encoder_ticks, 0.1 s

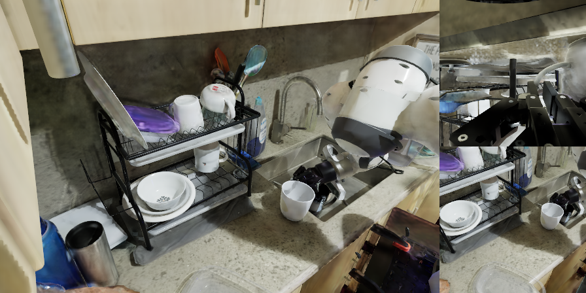R joints 27 62 -58 -135 122 68 -154, 501 -82 210, 62 70 -36, -74 67 3, 13. Camera 233 620 816, 55 -65 -53, -76 -65 1
2359,2758,1387,506,3441,2826,295,13

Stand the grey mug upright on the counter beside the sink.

2359,2764,1386,506,3444,2825,288,0
